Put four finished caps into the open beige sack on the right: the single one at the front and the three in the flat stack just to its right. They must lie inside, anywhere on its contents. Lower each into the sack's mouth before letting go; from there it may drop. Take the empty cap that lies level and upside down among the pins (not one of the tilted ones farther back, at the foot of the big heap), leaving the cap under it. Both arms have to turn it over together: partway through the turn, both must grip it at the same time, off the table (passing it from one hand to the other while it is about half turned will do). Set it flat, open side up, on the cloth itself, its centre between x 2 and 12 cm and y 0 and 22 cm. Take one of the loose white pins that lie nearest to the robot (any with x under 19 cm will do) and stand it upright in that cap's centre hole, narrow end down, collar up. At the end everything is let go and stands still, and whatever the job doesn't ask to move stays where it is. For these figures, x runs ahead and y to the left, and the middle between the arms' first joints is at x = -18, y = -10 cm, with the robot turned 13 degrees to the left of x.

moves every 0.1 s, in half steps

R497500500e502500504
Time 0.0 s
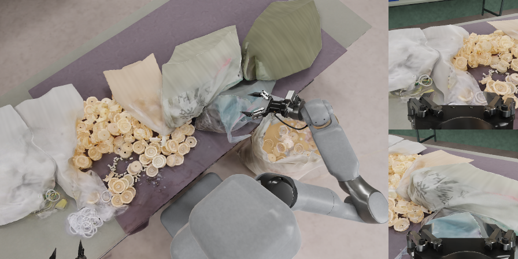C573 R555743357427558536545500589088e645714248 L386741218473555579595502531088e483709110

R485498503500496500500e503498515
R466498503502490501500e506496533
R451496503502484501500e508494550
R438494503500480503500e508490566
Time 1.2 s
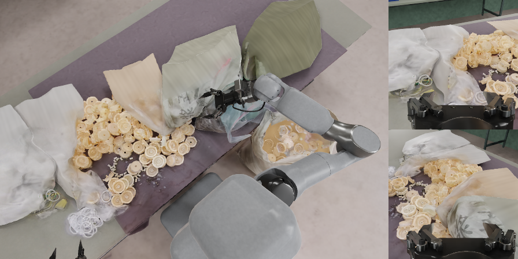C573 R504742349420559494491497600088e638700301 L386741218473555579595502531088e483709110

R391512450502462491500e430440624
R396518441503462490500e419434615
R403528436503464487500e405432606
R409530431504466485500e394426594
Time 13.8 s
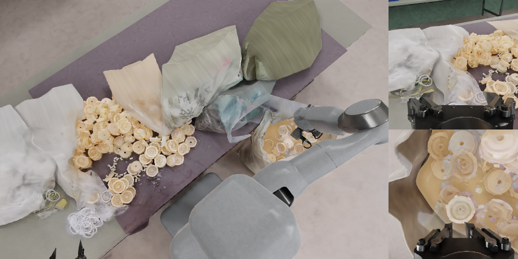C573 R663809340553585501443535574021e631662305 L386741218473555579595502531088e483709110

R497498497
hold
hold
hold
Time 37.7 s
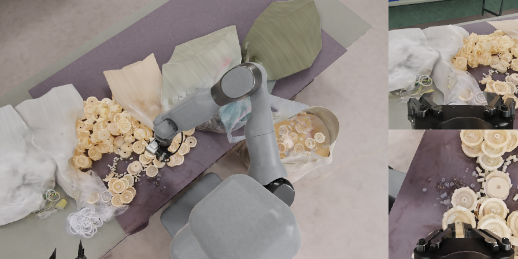C573 R461785299481594471417500555012e542654337 L386741218473555579595502531088e483709110

R507476485
R507476485
R507476485
R507474485
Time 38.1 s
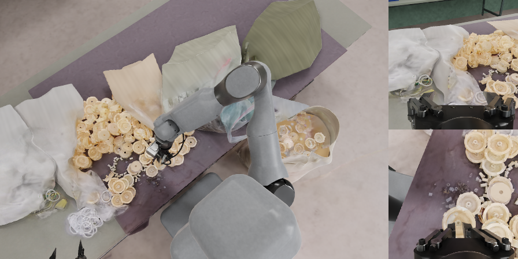C573 R463780296481594471417500555012e544651336 L386741218473555579595502531088e483709110

R507474485
R507476485
R507476485
R505484491
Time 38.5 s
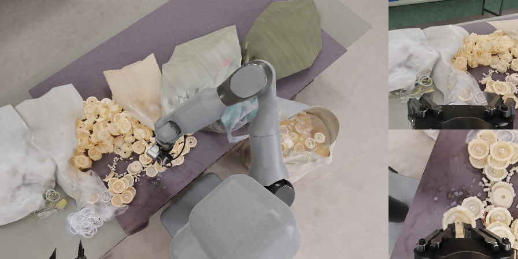C573 R464776293481594471417500555012e546649335 L386741218473555579595502531088e483709110

R503494497
hold
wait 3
R506498505e503496497
R524500515503496497490e509484492
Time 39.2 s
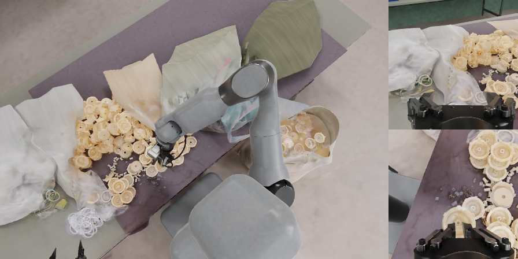C573 R465775293482594471416500555012e547647334 L386741218473555579595502531088e483709110

R551500529504490493490e515470484
R578498543503486490490e525456476
R604494556504486485490e535446467
R630486565505484481490e541440459
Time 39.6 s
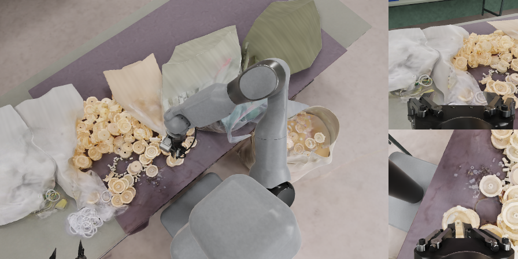C573 R484774302494596472411507546012e553638329 L386741218473555579595502531088e483709110

R654476567502484478490e551434451
R674464565501484477490e558434442
R691454558499486473490e563438435
R702442544496488471490e567444431
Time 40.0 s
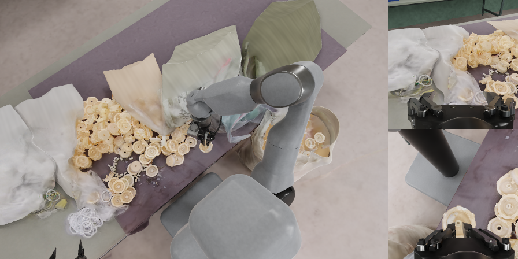C573 R521766315515595471409525534012e565625317 L386741218473555579595502531088e483709110

R706434529492488472490e571450429
R703430511489490476490e574458426
R693430495486492476490e571466426
R677434480484492479490e566476432
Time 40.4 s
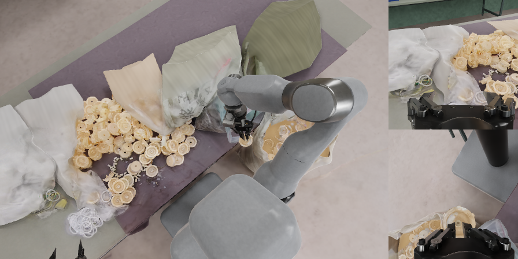C573 R563751316535587465413544523012e579617302 L386741218473555579595502531088e483709110

R655442472486494483490e560482436
R630450467486494486490e554488443
R605460467486494491490e545494454
R574474473489496494490e534498465
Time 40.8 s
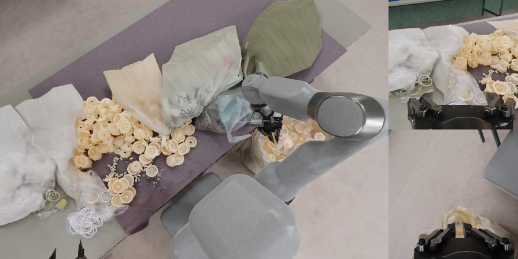C573 R589742310545579459417554514012e589615292 L386741218473555579595502531088e483709110

R542486483494498495490e518500481
R516496493e508500494
R506498499
hold
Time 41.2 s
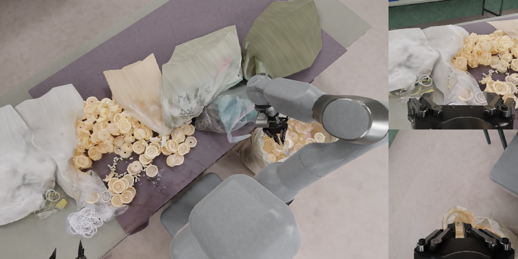C573 R592741308546578457418555512012e592615290 L386741218473555579595502531088e483709110

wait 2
R505506507502504501490e508504499
R518520522510512500490e529512503
R535542542520522501490e552526506
R557564557527532502490e571540511
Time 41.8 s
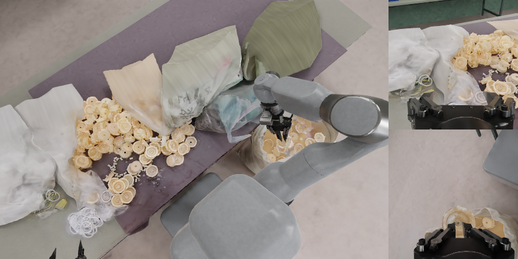C573 R598747314541582461420553527012e599620292 L386741218473555579595502531088e483709110

R578586566533538498490e584554514
R595606570535538495490e592570521
R609624566536536491490e592584524
R621636558536532488490e585594526
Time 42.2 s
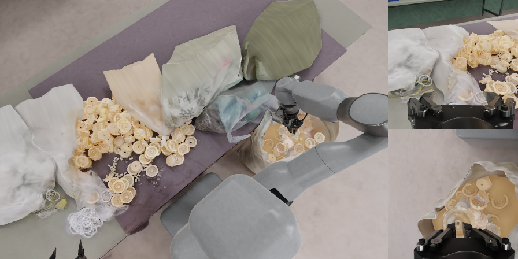C573 R619771329537589474434545559012e617635296 L386741218473555579595502531088e483709110

R623642549533524485490e574602530
R616640541530514483490e561604532
R600632536527504483490e547602534
R580614529524498483490e534594531
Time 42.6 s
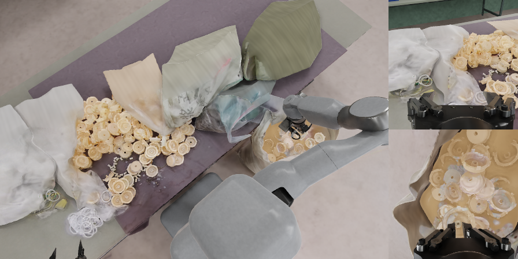C573 R642799338547588491443538573012e629655303 L386741218473555579595502531088e483709110

R558592527520494485490e523580526
R538568523513492490490e513560521
R521540515508494494490e505534512
R512514507e502512504
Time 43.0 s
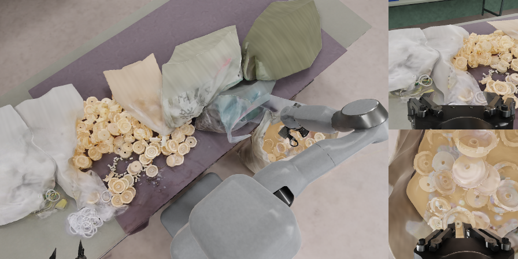C573 R649811342553585501442535574012e632666307 L386741218473555579595502531088e483709110

R503502503
R502498504
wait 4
R502490501500502500514
R502482501500502500512
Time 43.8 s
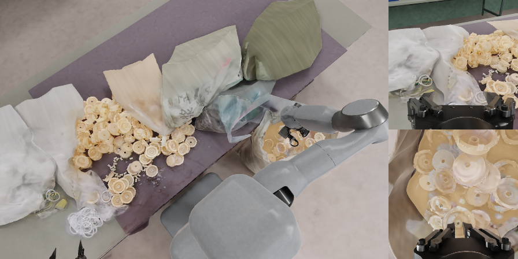C573 R650810343554584501443535574017e632666306 L386741218473555579595502531088e483709110

R500488500502500501509
R495498496
R497502495
hold
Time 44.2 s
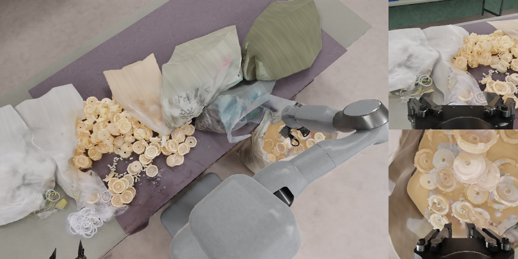C573 R649809343553585502442535574022e632664305 L386741218473555579595502531088e483709110

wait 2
R495494496496502502500e498494499
R485474487492504504500e496478492
R471444482488508508500e491452482
R450418472481508513500e481430476
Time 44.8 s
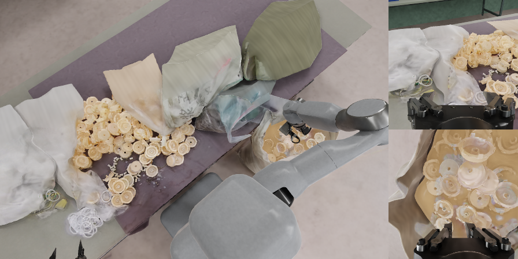C573 R645801339548587492444537574022e630658303 L386741218473555579595502531088e483709110

R430394471477504515500e469414472
R407378468476496517500e457404470
R391366463472488518500e443398469
R379360452468480517500e428398472
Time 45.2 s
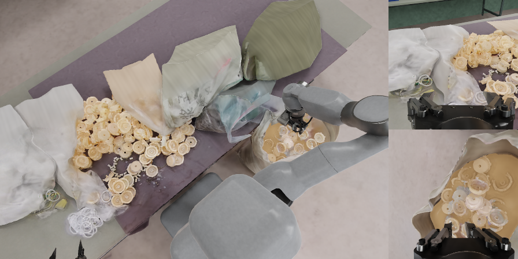C573 R624775330537590475437544564022e620638296 L386741218473555579595502531088e483709110

R378364447466470513500e417404476
R383376438464464509500e408414479
R396392431465462505500e407426481
R415410433466460503500e410440483
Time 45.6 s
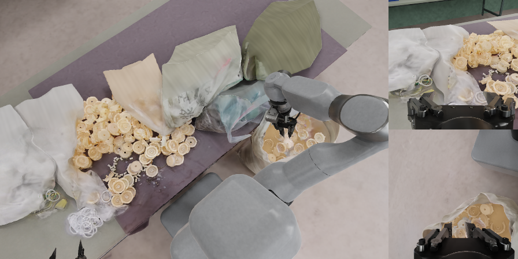C573 R601750317538584462421551534022e602621292 L386741218473555579595502531088e483709110

R434430438470464502500e422454488
R457450452478472498500e439470492
R477472471486482499500e463484498
R492490488493494499500e485494503
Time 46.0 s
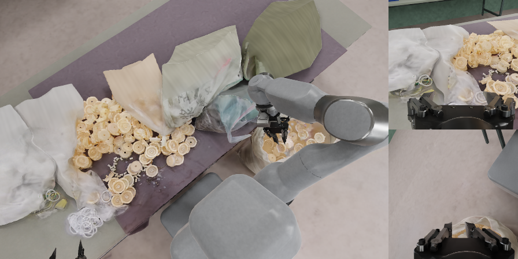C573 R592741309545579458417554513022e592615289 L386741218473555579595502531088e483709110

hold
hold
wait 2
R493502505e493500505
R472508516504502501500e483500514
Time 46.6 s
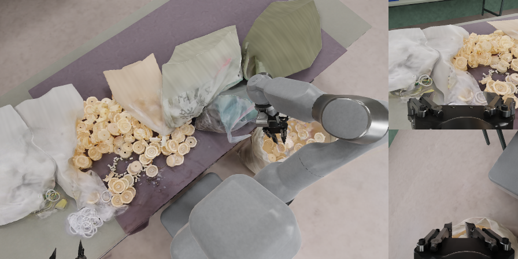C573 R591741309545579457417555513022e590615291 L386741218473555579595502531088e483709110

R439518530512504505500e470498524
R408530543518504507500e452500536
R377542552518506510500e438504550
R349552552520506514500e427512561
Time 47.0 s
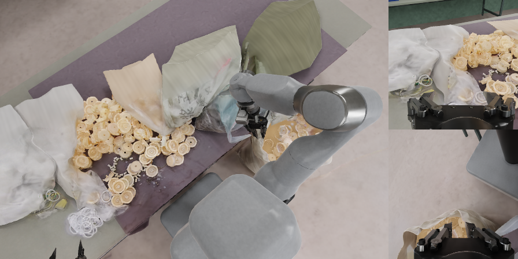C573 R569748318537586466415547524022e579616299 L386741218473555579595502531088e483709110

R324562547522506518500e420520563
R301572531518506522500e413530568
R285578513515506525500e408542575
R273578490511506527500e409552573
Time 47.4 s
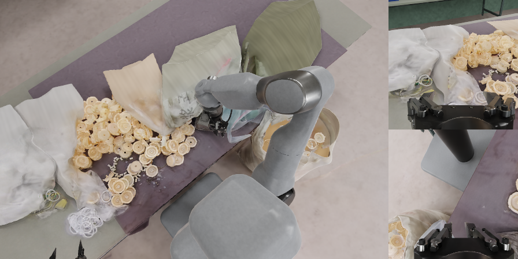C573 R526764323520595476410527535022e562623313 L386741218473555579595502531088e483709110

R272574463506508531500e410562571
R280566441502512530500e416570565
R293556424497514526500e421576559
R311544415495514525500e428578553
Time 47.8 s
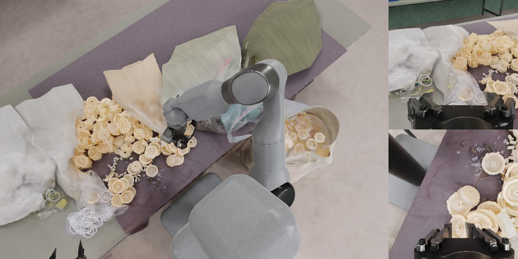C573 R481777311497597477411508545022e545637326 L386741218473555579595502531088e483709110

R338530414492516522500e440576541
R368518418490516518500e452568533
R398510432491512514500e461558525
R427504448492510509500e473546517
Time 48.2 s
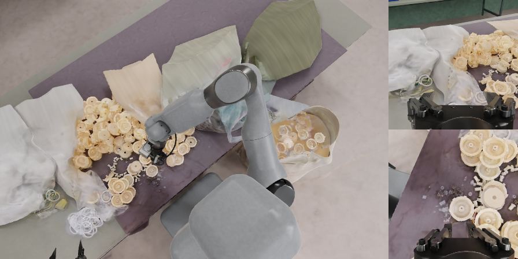C573 R455780295483595472416501554022e536649332 L386741218473555579595502531088e483709110

R457502470496506505500e484528510
R483502489e495510503
R496500499
hold
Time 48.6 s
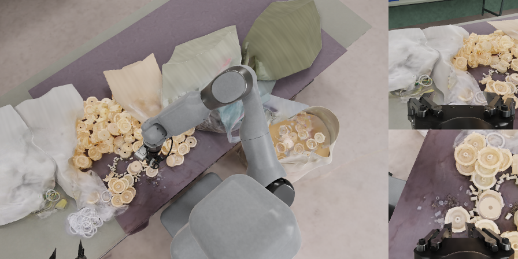C573 R452780292482594471416500555022e533653334 L386741218473555579595502531088e483709110

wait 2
R498512499
R495522496
R498530493
R497530495
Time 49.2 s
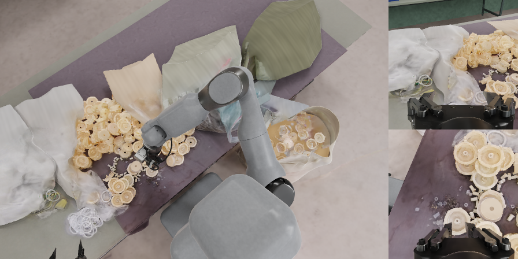C573 R451784292481594471417500555022e531655334 L386741218473555579595502531088e483709110

R497530495e493530512
R497528495e494532513
R495528493
R494528495
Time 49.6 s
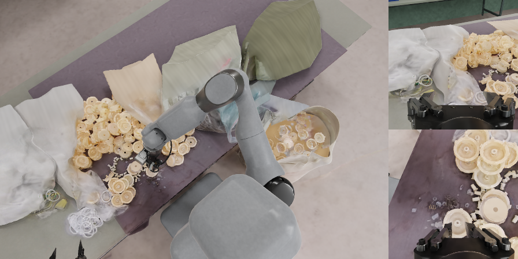C573 R450790290481594471417500555022e529661336 L386741218473555579595502531088e483709110

R497526495
R500526497
R500524500
R502524501e500526510
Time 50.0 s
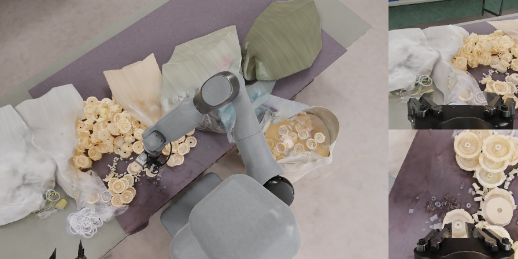C573 R450795290482594471417500555022e527664336 L386741218473555579595502531088e483709110

R502524501e504528511
R501522498
R500512500
R499504502
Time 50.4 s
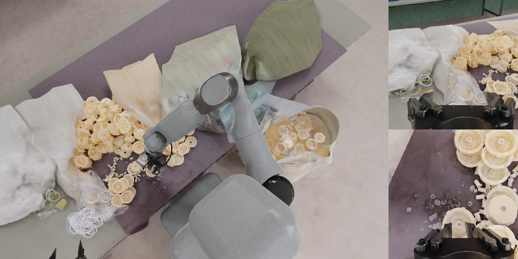C573 R450798290482594471417501555022e527668337 L386741218473555579595502531088e483709110

R499502502500500500484
R499502502500500500484
R500500500500500500490
R501500498500500500495
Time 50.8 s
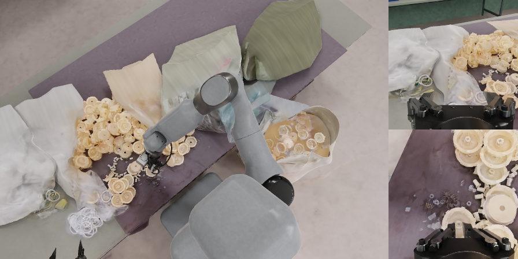C573 R450798290481594471417500555012e527668337 L386741218473555579595502531088e483709110

R501500498500500500495
R501500498500500500495
R500490500
R500478500
R499470502
R499472502
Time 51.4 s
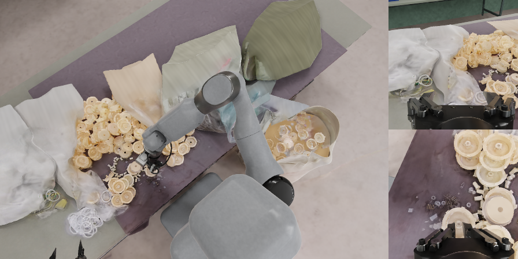C573 R450795290482594471417500555012e528665337 L386741218473555579595502531088e483709110

R500472500
R500472500
R500470500
R501472498
